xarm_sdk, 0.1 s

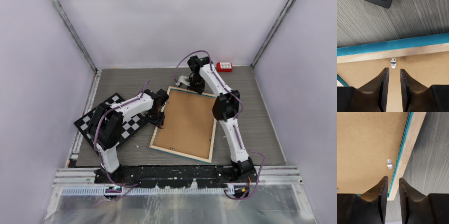R 484 -162 57, 9 4 -100, 99 -9 9, 17. L 262 82 42, 0 6 -100, 91 -42 -2, 16. Camera -116 16 856, 50 2 -87, 0 -100 -2
right.set_servo_cartesian([484.4, -161.7, 56.7, 175.0, -2.6, 85.0])
right.set_gripper_position(161)
left.set_servo_cartesian([262.3, 82.5, 42.5, -178.6, -3.5, 65.2])
left.set_gripper_position(155)

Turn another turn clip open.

right.set_servo_cartesian([484.4, -161.7, 56.5, 175.0, -2.6, 85.0])
right.set_gripper_position(153)
left.set_servo_cartesian([263.1, 80.6, 58.7, -179.9, -3.8, 66.2])
left.set_gripper_position(152)
